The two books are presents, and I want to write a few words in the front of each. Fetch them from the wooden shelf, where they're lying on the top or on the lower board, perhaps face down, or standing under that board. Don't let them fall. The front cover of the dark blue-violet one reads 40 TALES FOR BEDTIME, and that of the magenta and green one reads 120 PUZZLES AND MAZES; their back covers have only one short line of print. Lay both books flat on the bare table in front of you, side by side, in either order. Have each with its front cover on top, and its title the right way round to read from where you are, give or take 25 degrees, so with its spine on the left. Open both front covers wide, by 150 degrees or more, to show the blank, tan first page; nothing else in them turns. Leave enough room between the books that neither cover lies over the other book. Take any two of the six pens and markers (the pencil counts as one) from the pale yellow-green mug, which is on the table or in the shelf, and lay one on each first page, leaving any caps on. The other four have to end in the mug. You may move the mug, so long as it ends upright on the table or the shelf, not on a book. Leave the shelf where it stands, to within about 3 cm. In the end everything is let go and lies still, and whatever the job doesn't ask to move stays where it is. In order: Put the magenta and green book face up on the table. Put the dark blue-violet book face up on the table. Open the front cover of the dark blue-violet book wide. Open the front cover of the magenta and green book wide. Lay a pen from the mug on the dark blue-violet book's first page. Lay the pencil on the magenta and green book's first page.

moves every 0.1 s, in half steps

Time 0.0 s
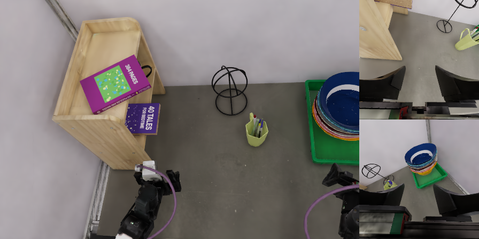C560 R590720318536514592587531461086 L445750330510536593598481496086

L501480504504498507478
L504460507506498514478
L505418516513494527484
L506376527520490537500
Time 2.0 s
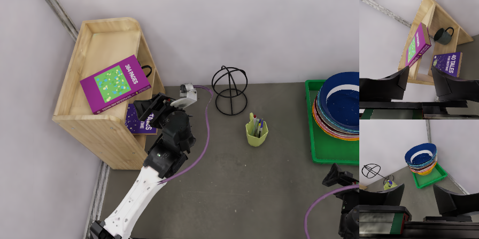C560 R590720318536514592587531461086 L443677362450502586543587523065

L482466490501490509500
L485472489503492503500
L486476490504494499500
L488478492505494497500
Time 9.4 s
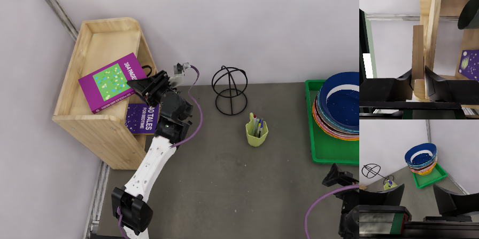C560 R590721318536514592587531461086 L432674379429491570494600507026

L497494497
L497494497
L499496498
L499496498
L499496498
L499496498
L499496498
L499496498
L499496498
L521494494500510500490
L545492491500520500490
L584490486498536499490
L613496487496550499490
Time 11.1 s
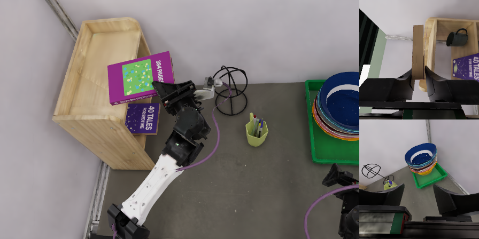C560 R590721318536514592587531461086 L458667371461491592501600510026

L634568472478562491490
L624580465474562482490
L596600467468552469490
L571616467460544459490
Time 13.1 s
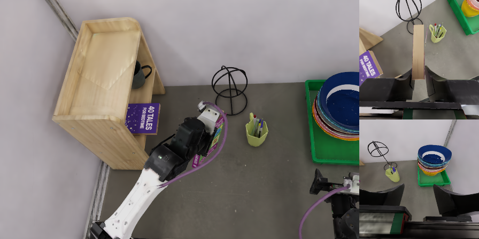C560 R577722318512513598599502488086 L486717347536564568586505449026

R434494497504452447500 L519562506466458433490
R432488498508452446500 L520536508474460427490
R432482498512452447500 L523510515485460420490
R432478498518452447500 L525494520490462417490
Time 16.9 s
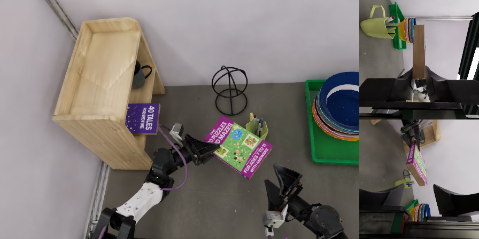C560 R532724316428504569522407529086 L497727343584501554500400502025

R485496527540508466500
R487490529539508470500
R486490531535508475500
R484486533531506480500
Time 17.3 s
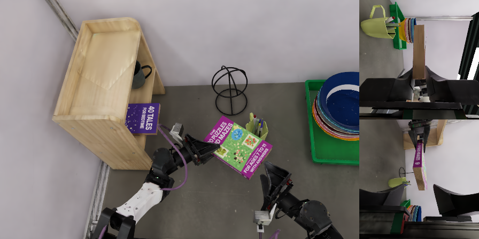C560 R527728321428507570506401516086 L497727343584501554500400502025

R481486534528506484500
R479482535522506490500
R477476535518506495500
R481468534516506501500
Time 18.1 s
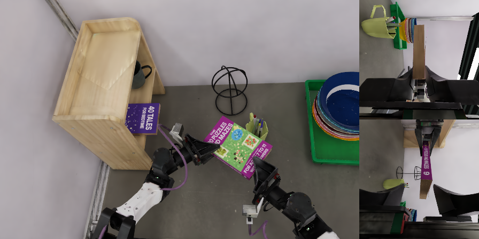C560 R521732327429508570497400509086 L497727343584502554501400503025

R488460526511504505500
R489462524511504505500
R489462524511504505500
R494460519511504505500
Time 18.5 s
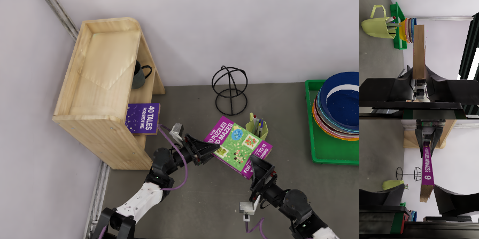C560 R519732329429508570497400509086 L497727343584502554501400503025

R497458516511504505500
R500458513511504505500
R500458513509504505500
R500460513509504505500
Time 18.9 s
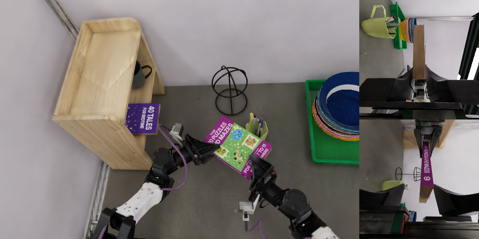C560 R519731330429507571498400508086 L497727343584502554501400503025

R500462513510504503500
R501470509508502502500
R501484504
R501496502
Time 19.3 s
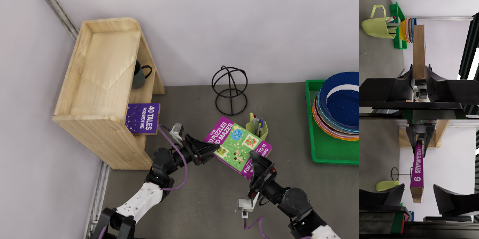C560 R519727331430503571500400504086 L497727343584502554501400503025

hold
hold
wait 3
R502502501500500500460
R500502500500500500460
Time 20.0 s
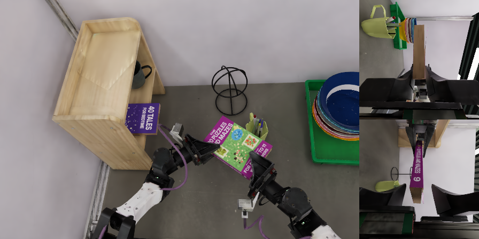C560 R519727331430503571499400504062 L497727343584502554501400502025

R500502500500500500460
R498500499500500500460
R500500500500500500460
R500498500500500500471
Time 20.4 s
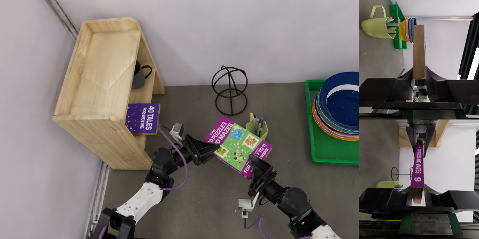C560 R519727331430504571499400504029 L497727343584502554501400502025

R502500501500500500471
R500500500500500500471
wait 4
L500500500500500500540
L500500500500500500540
L500500500500500500540
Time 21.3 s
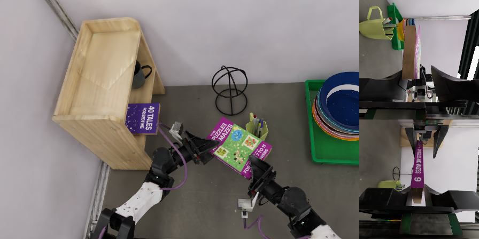C560 R519729331430506571498400506029 L497724343584499555499400500064

R501486498 L499516498495500503515
R502486499 L499518498494500505511
R502484499 L499520498493500504507
R502482499505500504490 L501522498493500504500
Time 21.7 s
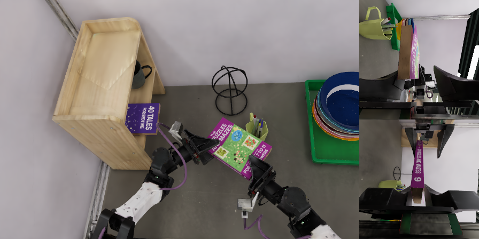C560 R519730331430507571497400507029 L497724343584499554499400499076

R501482498505500504490 L501522498493500504500
R501482498505500504490 L501522498493500504500
R501482498505500504490 L481522488493500504500
R502484499505500504490 L461520476493500504500
R501484498505500504490 L437518460496498505500
R501484498505500504490 L424516447500500506500
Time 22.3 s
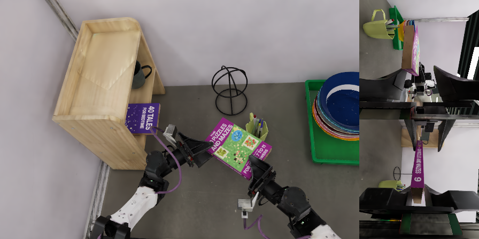C560 R519730331430507571498400507029 L491724340582499557500400500076

R501484498505500504490 L426514440515496519500
R502486499505502504490 L431512437530492532500
R518496489504512501490 L442514438543488545500
R536504480502524501490 L445520441547486552500
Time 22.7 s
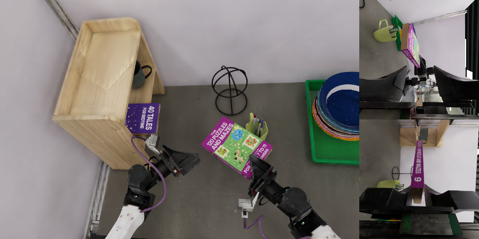C560 R520728331432504573499400505029 L479718331579496561510402480076

R566522462499542498490 L447534454544482560500
R585542449495556494490 L444546464541480563500
R599566449488568490490 L441554475538476566500
R610584456483576488490 L436556483536476567500
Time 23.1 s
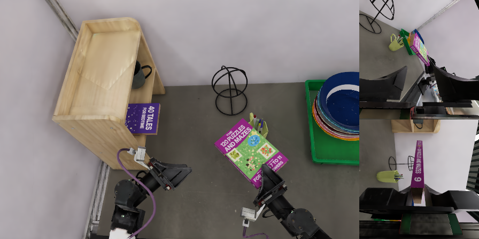C560 R529726322448499585503400500029 L471714322574496567536418455076

R612608468477582487490 L436556489535476571500
R615624473473584485490 L435550495535478571500
R608642481470584489490 L434538498537480572500
R601648485471582493490 L430524504540482573500
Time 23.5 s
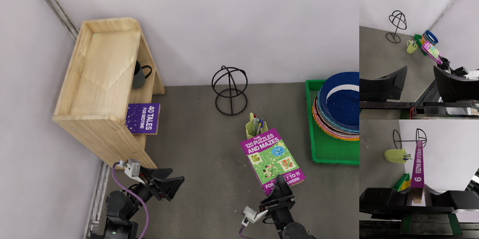C560 R542740318480508598501400509029 L461716319567501574562445445076

R586646491472576496490 L428520503540484575500
R577640488475568499490 L428516503540486575500
R561614485477552499490 L430514502537488576500
R550596482480538498490 L432512498535492576500
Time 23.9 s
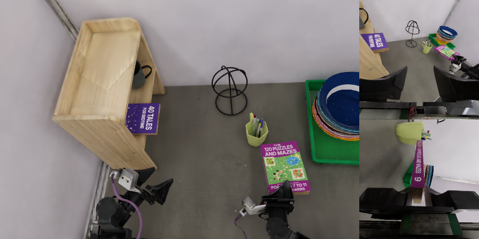C560 R550758318508520598506402520029 L450716319558505582581482444076

R537584480477524493490 L434510497535494578500
R531588482473516485490 L435510495533496577500
R529594482467512477490 L439508494532498579500
R527596481465510472490 L440506492530500578500
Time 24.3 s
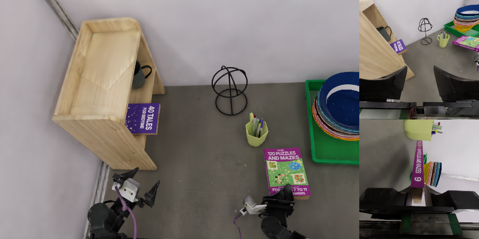C560 R551766317512527596510404526029 L438715318549508587584522451076

R522576484470506474490 L440504492528500580500
R521554486477506478490 L440502492526502579500
R522538488483506480490 L450502493521504574500
R524530489486506479490 L460504494517506566500
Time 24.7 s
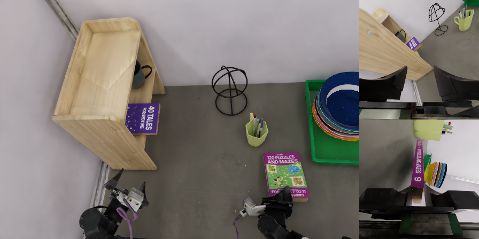C560 R551771316512532594509405531029 L427713317540512591572558461076

R524528489486506479490 L482506497509510545500
R522528488486506479490 L497506497504512526500
R522526488486506479490 L506506500498510512500
R520522489489504480490 L506506500496508505500
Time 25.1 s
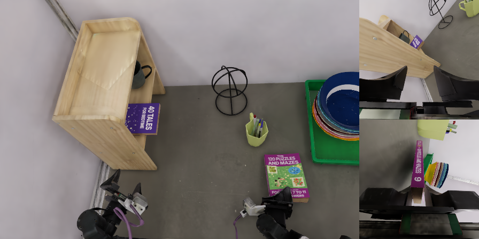C560 R552773315514535593506406534029 L425713316539514591561570463076

R519516491492504485490 L508506502496506501500
R515508492495504488490 L506506502494506498500
R512502493499504491490 L506506502494506498500
R509498497 L503506503495504496500
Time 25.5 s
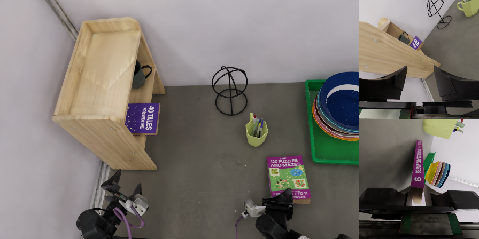C560 R554775315517537591501407537029 L426713316541515590559571461076

R505498497 L501508504
L499508504
L499506502
L498504501
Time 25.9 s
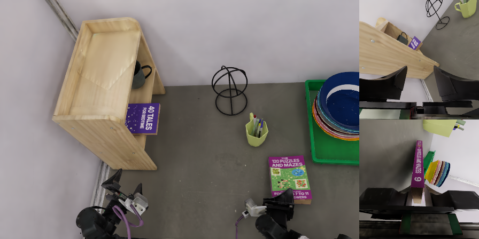C560 R554774314519536591501407537029 L426713316543516589559570459076

L498504501
L498504501
hold
hold
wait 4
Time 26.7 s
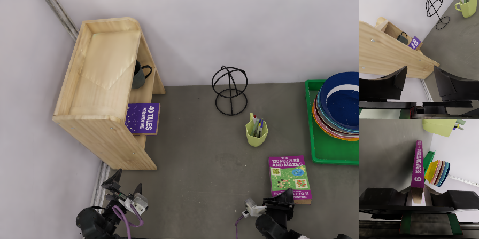C560 R554774315519536591501407536029 L426713316542516589559569460076

hold
hold
hold
hold
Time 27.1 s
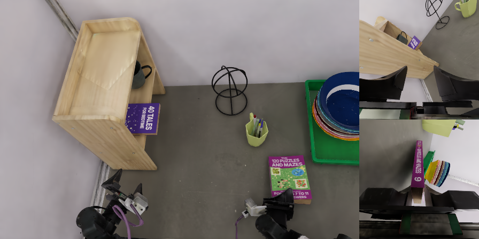C560 R554774315519536591502407536029 L426714317542516589560569459076

hold
R502502499498500499540
R502502499498500499540
R502502499498500499540
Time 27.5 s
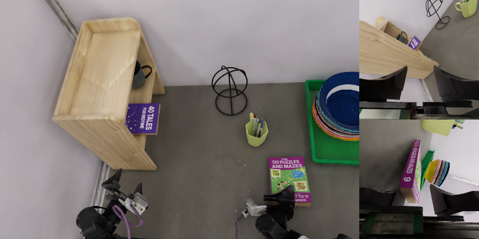C560 R554774315519535592502407535067 L426714317542516589560569459076

R500504500498498499520
R498504499498496499516
R498504499498496499511
R499506498
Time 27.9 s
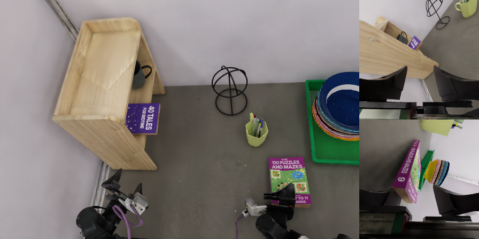C560 R555773315519535592502406535085 L426714317542516589560569459076

R499506498
R498506499
R497512497482498503500
R495518494467498506500
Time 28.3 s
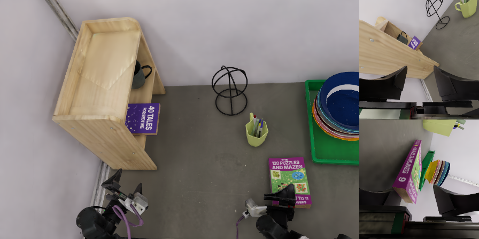C560 R555775314519538591500408538085 L426714317542516589560569459076

R492524479451498510500
R487528467441500513500
R486536435445500508500
R490542409453500502500
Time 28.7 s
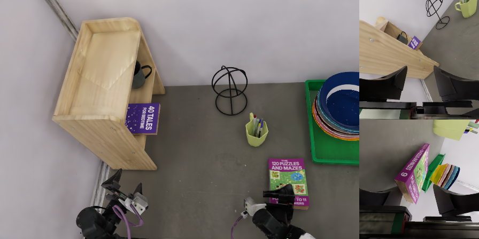C560 R552776310515556582506417556085 L426714317542516589560569459076

R495508406465502500500
R498464418477504499500
R487414460494504505500
R479390485505498506500
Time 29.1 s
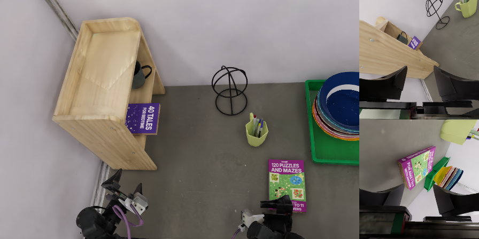C560 R547770301509563577507422563085 L426714317542516589560569459076

R467388511516488503500
R451384529526482504500
R434382545534474506500
R417376554538468512500
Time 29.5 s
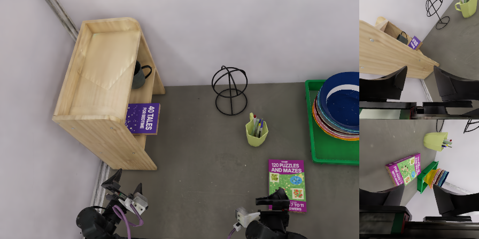C560 R541756305500555584505416555085 L426714317542516589560569459076

R397374563538464520500
R385374569538460526500
R368384577532458531500
R358400580529454534500
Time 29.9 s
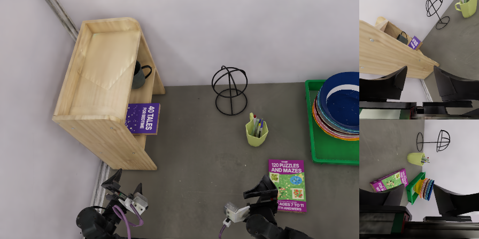C560 R527742314481540590505409541085 L426714317542516589560569459076

R345420582524452532500
R337430580521448534500
R332438578519448535500
R330442576515448538500
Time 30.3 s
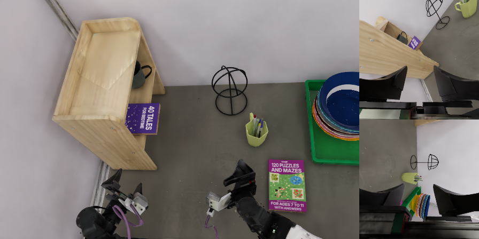C560 R507738327461531586507407537085 L426714317542516589560569459076

R331448574514448538500
R333452572512448537500
R334454570510448536500
R335456568508448536500
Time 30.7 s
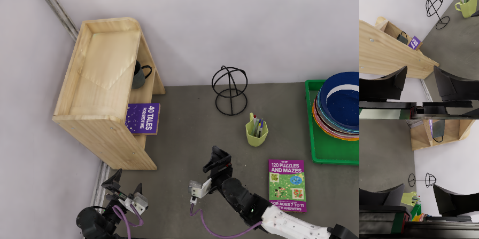C560 R488737338443524579511408536085 L426714317542516589560569459076

R336456565506448535500
R338460563504448535500
R343464561500448535500
R348470558498448535500
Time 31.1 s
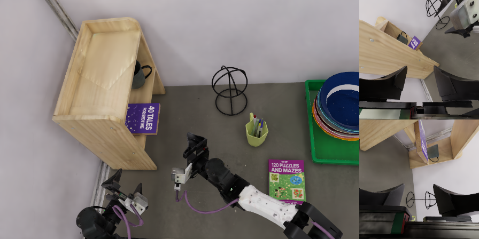C560 R463734351425513564516409537085 L426714317542516589560569459076

R369476546495454530500
R389478533494458525500
R428484509495470517500
R455484497495478511500
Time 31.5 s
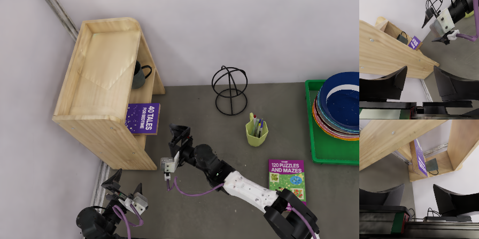C560 R449732358415505553519411540085 L426714317542516589560569459076

R476492490494484506500
R481492492494488505500
R485492495494490505500
R486494498494492505500
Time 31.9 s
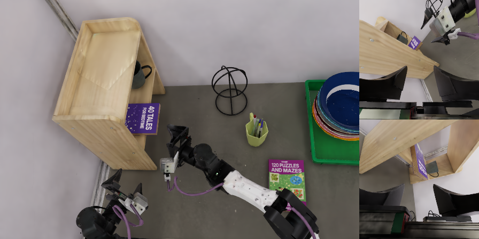C560 R448731357413504549519411541085 L426714317542516589560569459076

R490498499495494503500
R494506500496496501500
R498514501
R499512502
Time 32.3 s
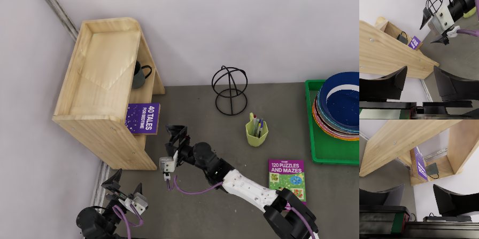C560 R447731357412504547519412544085 L426714317542516589560569459076

R500506500
hold
R500494500
R500492500
R500494500
R500492500
R502494501
R502494501
R502494501
R502494501
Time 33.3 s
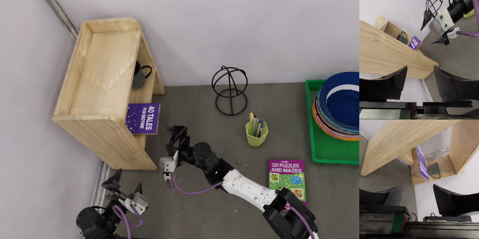C560 R447732357412505547519412545085 L426714317542516589560569459076

R494496506514500496478
R486498510526500489478
R473500519546500479484
R465512527560500468500
